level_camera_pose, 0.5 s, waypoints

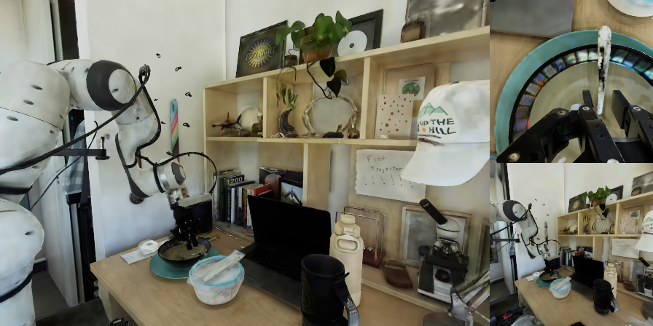R -200 422 859, 32 92 -21, -56 1 -83, 26. Camera 504, 0 12 99, 100 0 0
R450606465532592479444501417026

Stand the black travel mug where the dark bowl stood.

R464584450527594480438501422042
